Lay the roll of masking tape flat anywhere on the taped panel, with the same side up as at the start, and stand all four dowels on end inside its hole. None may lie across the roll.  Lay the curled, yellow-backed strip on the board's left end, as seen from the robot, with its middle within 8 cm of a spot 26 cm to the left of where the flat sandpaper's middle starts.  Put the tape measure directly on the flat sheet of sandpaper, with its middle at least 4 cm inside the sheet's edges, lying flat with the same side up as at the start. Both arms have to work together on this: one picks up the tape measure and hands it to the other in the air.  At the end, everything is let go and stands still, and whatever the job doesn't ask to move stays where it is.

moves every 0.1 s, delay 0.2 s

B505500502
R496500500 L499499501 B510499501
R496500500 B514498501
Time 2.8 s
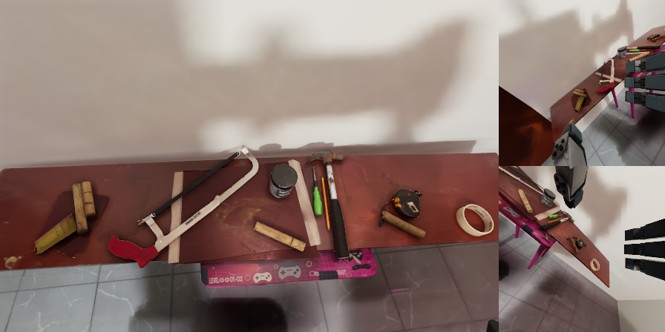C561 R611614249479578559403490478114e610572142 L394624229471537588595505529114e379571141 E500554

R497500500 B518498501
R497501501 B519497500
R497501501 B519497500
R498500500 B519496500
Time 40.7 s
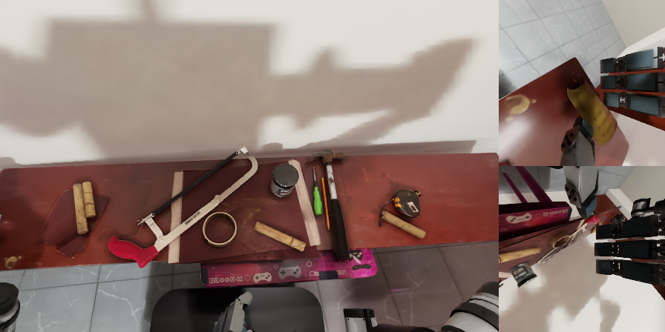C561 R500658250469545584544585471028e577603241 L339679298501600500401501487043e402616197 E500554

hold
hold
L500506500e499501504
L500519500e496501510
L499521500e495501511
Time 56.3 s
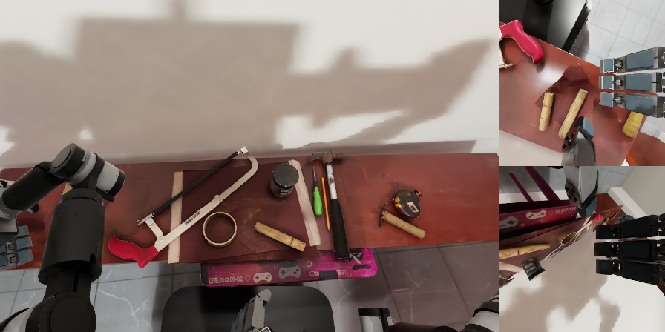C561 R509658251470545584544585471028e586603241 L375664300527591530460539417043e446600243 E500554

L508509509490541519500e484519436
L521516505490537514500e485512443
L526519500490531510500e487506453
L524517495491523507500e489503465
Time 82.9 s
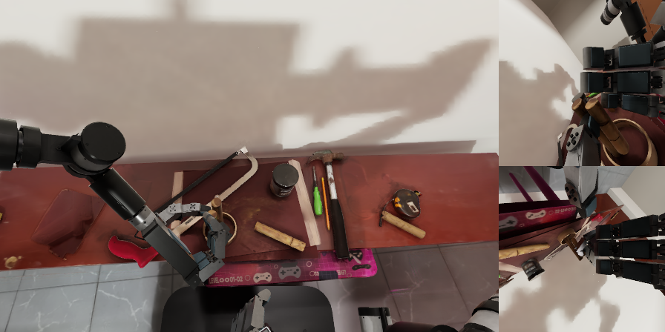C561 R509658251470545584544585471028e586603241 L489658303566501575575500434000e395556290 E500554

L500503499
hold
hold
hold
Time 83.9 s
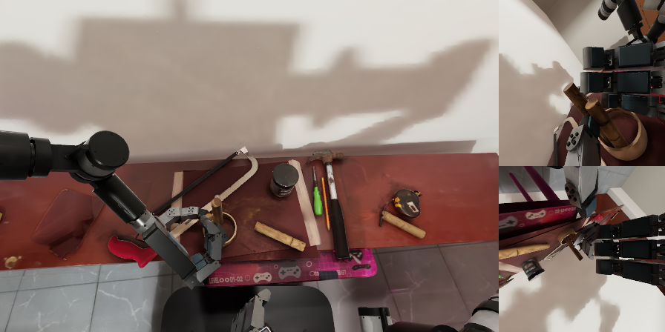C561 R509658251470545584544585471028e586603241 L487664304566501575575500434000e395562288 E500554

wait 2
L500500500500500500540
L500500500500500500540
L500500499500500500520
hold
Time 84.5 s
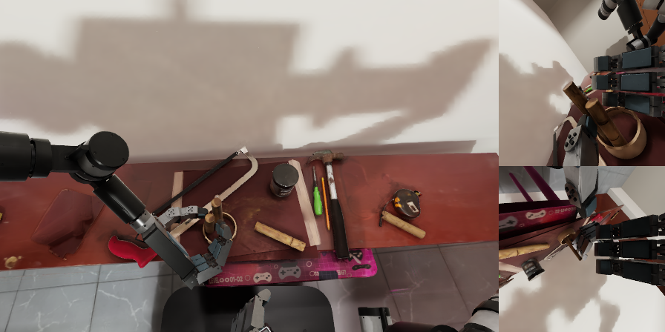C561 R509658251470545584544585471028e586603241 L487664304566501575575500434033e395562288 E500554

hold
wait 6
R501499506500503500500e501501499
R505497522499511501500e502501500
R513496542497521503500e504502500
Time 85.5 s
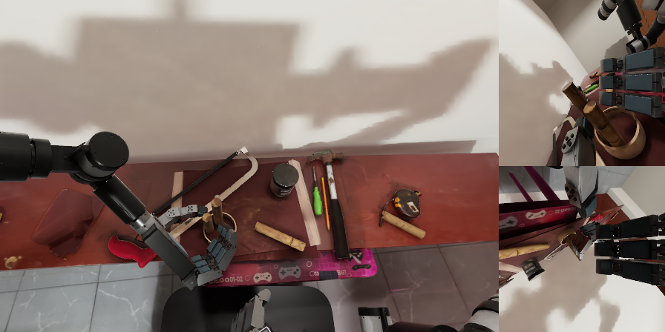C561 R509658252470545585544585471028e586603241 L487664303566501575575500434044e395562288 E500554

R525497559495530503500e506502500
R540501567494536502500e507502502
R555506568493540501500e508502503
R568511562492542499500e509502503
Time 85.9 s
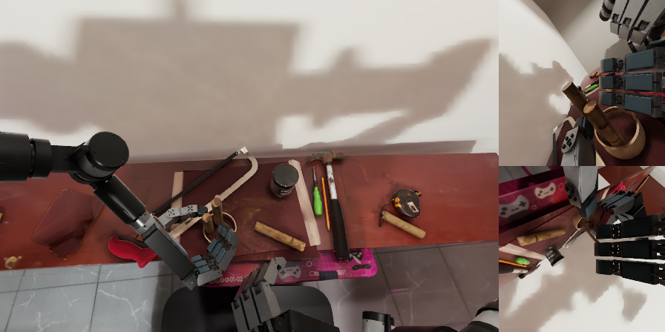C561 R516657271499548588528584454028e588604242 L487664303566501575575500434044e395562288 E500554

R576516551491541498500e509501504
R576519536490537498500e509501504
R570518522491532497500e508501503
R555514511493525497500e506501502
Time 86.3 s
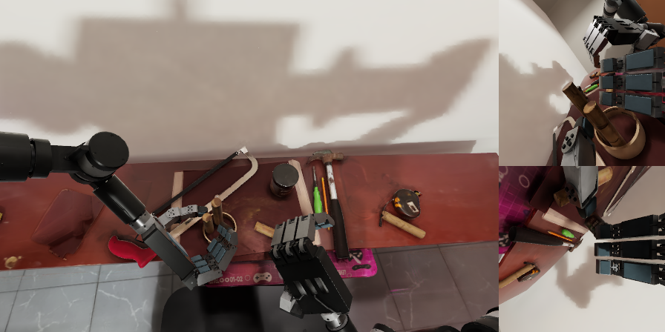C561 R544661296547557567496578437028e591604243 L487664303566501575575500434044e395562288 E500554

R533509504495515498500e504501501
R512504501498505500500e502500501
R502501501
hold
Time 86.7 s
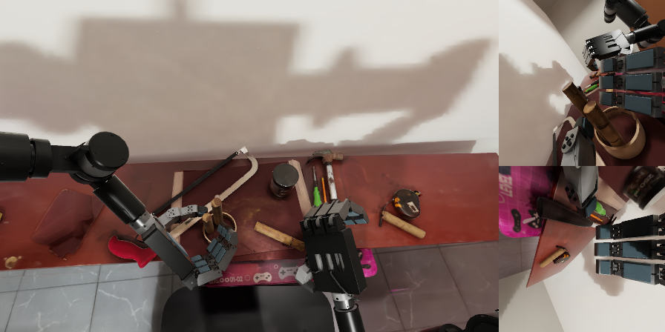C561 R563666301567560544479572434028e593605244 L487664303566501575575500434044e395562288 E500554

hold
hold
R505500504500503500500e501499502
R520499517499509501500e503497508
R539497531498518504500e506493518
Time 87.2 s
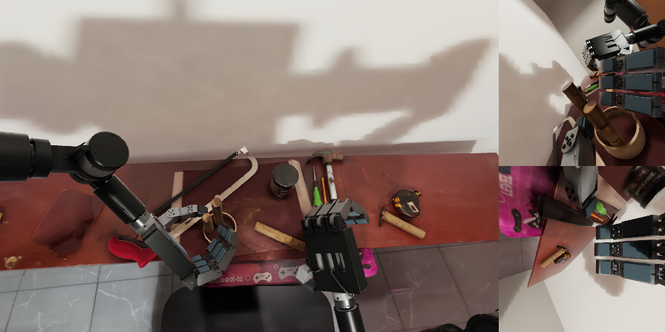C561 R564666302567560544478573435028e594604245 L487664303566501575575500434044e395562288 E500554

R557495542497527506500e509490525
R570495544496533509500e512487530
R578495540495537513500e515483534
R580496532495541516500e518480536
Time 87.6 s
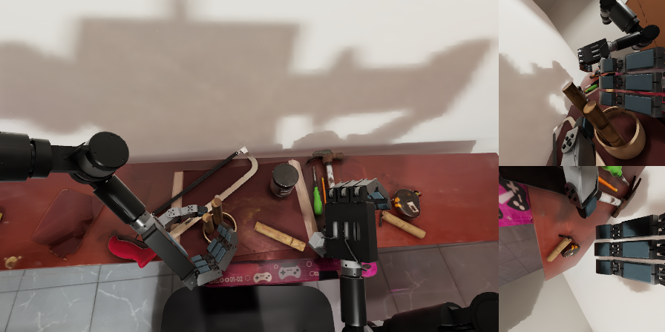C561 R582665314572566520455568442028e596601252 L487664303566501575575500434044e395562288 E500554

R575498522495542520500e519478534
R563501512496541523500e521476533
R549502504496539524500e521476530
R533503499497535525500e522476526
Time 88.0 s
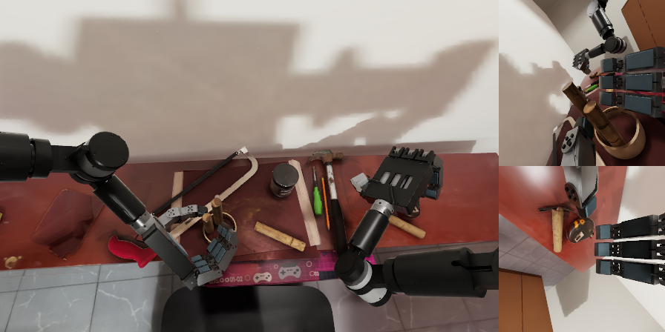C561 R613664327551582476414547477028e603593266 L487664303566501575575500434044e395562288 E500554

R519503498498530524500e521478522
R507502498499525520500e517482517
R501501498499518516500e512486511
R498500499499510510500e509491507
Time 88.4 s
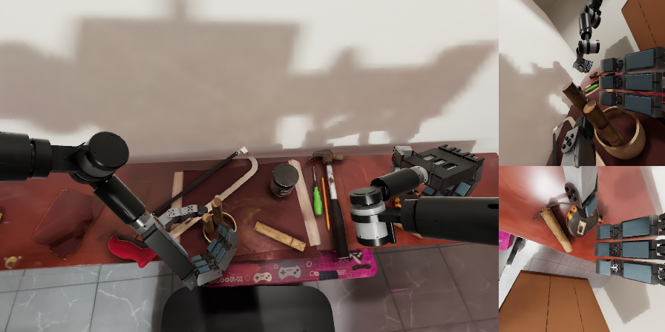C561 R626666327504591458403514521027e612584276 L487664303566501575575500434044e395562288 E500554

R499500500500504504500e504497503
R500500500
hold
hold
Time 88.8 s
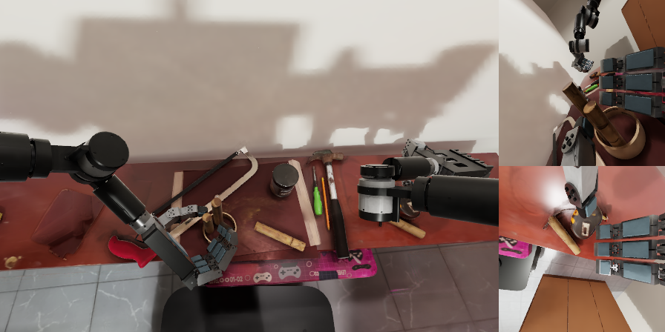C561 R625666326487590458406503534027e614581279 L487664303566501575575500434044e395562288 E500554

hold
R500500500500500500540
R500500500500500500540
R500500500500500500540
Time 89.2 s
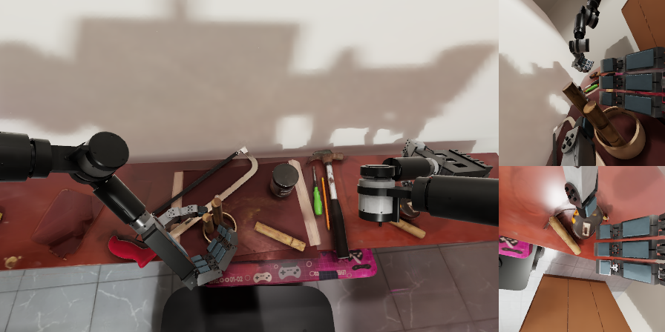C561 R625666326487590458406503534041e615581279 L487664303566501575575500434044e395562288 E500554

R500500500500500500532
R500500500500500500515
hold
hold
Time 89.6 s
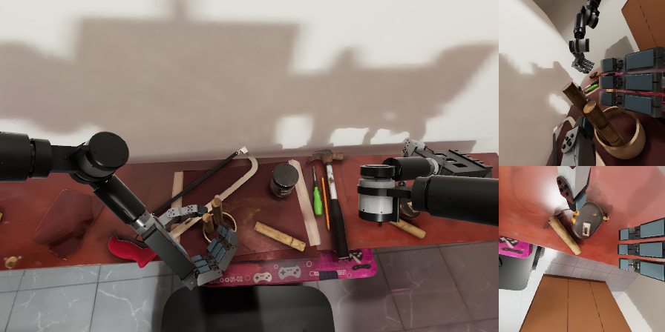C561 R625666326487590458406503534100e614581279 L487664303566501575575500434044e395562288 E500554

hold
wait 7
R499506499
R499511499500502500500
R498511498
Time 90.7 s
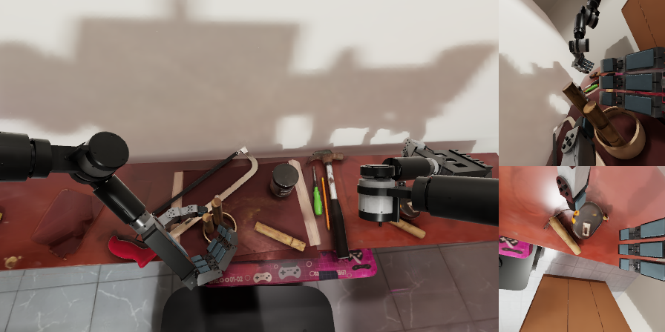C561 R625666326487590458406502534099e614581279 L487664303566501575575500434044e395562288 E500554

R498510498500502500500
R499510498
R498509498500502500500
R498507498
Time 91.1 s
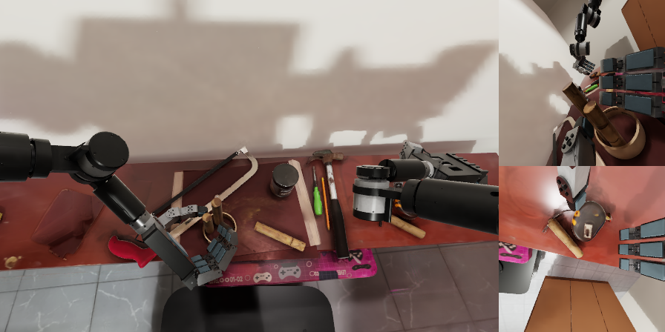C561 R625670326486590459407502537099e609584276 L487664303566501575575500434044e395562288 E500554

R497506498
R498506498
R499506499500501500500
R499506499e479508486
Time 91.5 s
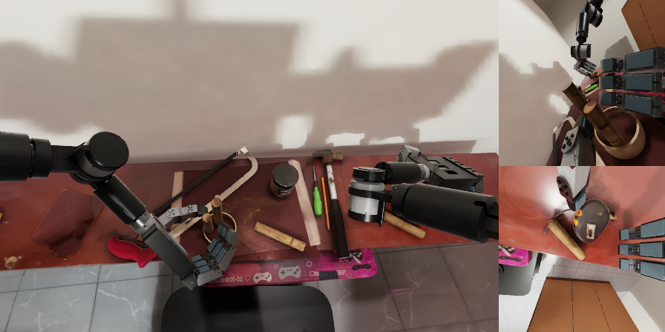C561 R625673325485590460408502539100e603586273 L487664303566501575575500434044e395562288 E500554

R498505499500501500500
R498505498
R499504500
R499504500499502500500
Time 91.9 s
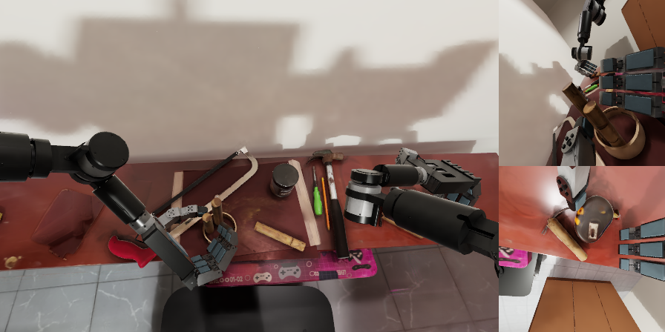C561 R625675324485590459408502540100e597588269 L487664303567501575575500433044e395562288 E500554

R499504500
R500503501
R500503501
R499503500
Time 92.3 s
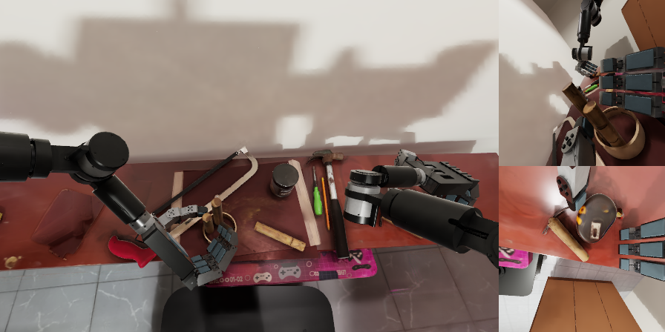C561 R624677324483590459409502540100e595587270 L487664303567501575575500433044e395562288 E500554

R499504500
R499504500
R499503500500502499500
R499502500501501500500
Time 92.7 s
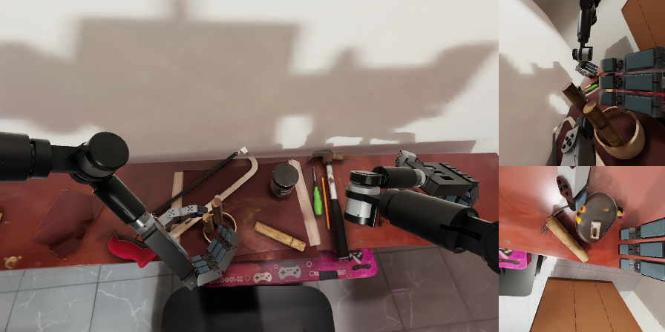C561 R625677324483590459409502541100e593586270 L487664303567501575575500433044e395562288 E500554

hold
hold
hold
hold
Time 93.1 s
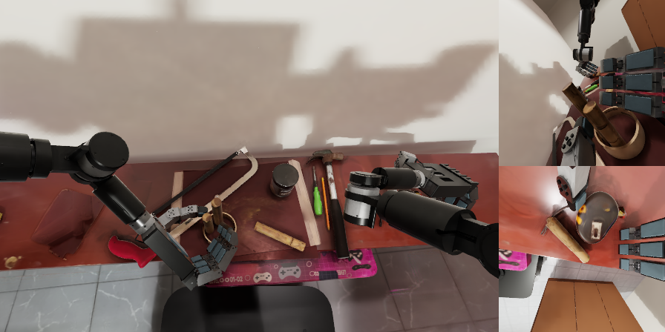C561 R624678324483590460409501541100e592586270 L487664303567501575575500433044e395562288 E500554

R500501500500500500460
R500501500500500500460
R500500500500500500489
R500500500500500500484
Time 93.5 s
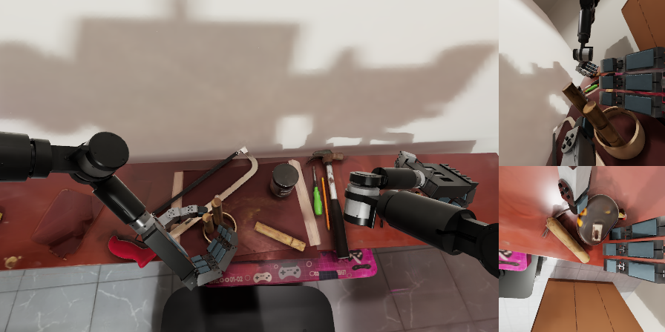C561 R624678324483590460409501541059e592586270 L487664303567501575575500433044e395562288 E500554

hold
hold
hold
hold
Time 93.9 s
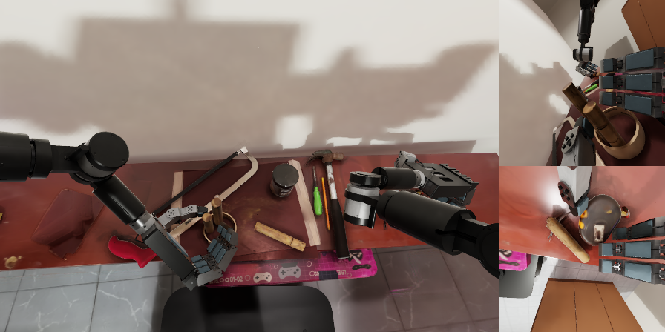C561 R624678324483590460409501541044e592586270 L487664303567501575575500433044e395562288 E500554

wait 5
R500501500500500500540
R500501500500500500540
R500500500500500500517
hold
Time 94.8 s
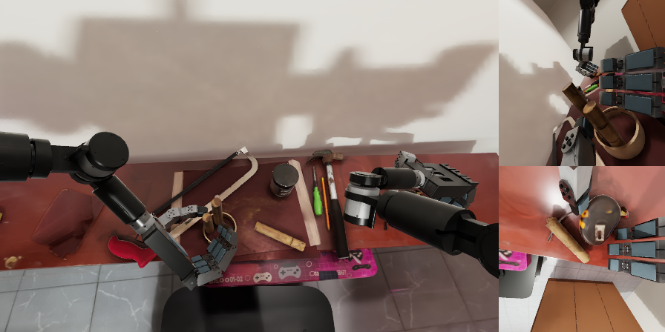C561 R624678324483590460409501541077e592586270 L487664303567501575575500433044e395562288 E500554

hold
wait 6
R503501500499499499500e503497504
R506503499499497498500e509491512
R503504500499494499500e514486517
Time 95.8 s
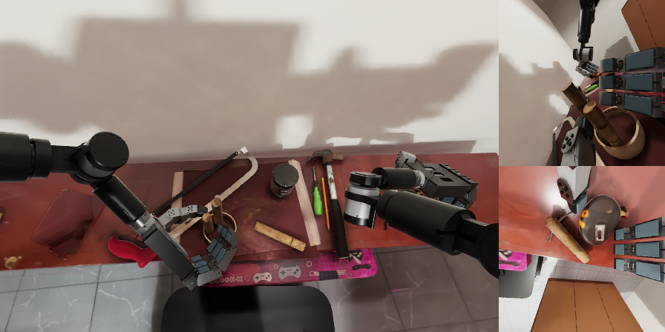C561 R624678324483590460409501541086e592585271 L487664303567501575575500433044e395562288 E500554

R499503500499494500500e513487515
R498501501e505494506
hold
hold
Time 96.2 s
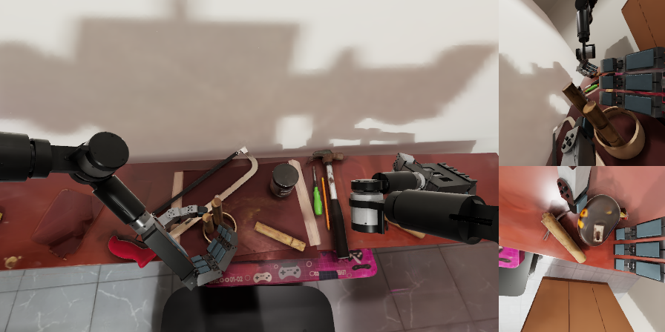C561 R625679324487590458406503535086e596581276 L487664303567501575575500433044e395562288 E500554

hold
hold
R500500500500500500460
R500501500500500500460
